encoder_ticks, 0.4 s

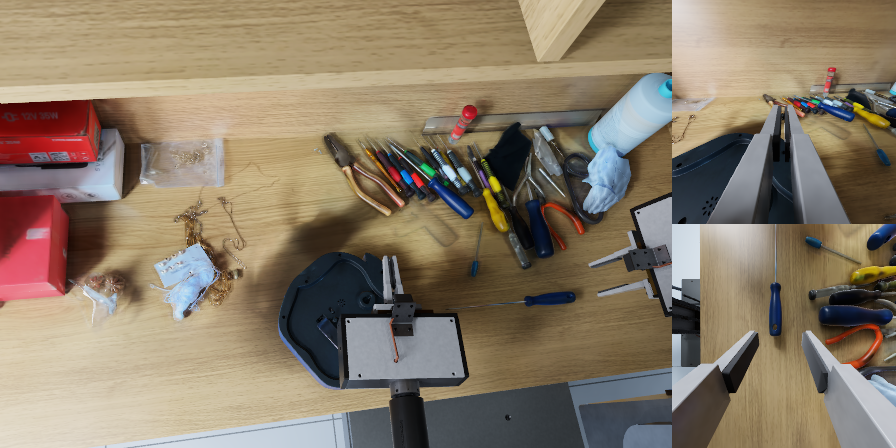R joints 124 -69 -135 -115 56 99 -25, 250 -93 87, 0 41 -91, 100 -1 0, 37. L joints -50 -65 150 -117 108 60 -98, 291 231 109, 98 -9 -20, -9 -100 -1, 2. Camera 103 406 804, 34 -14 -93, -12 -99 11
3459,1260,510,736,2687,3169,1758,37,1479,1312,3757,718,3279,2728,933,2

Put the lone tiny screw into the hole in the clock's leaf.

3459,1260,510,736,2687,3169,1758,36,1487,1306,3727,746,3319,2713,877,1
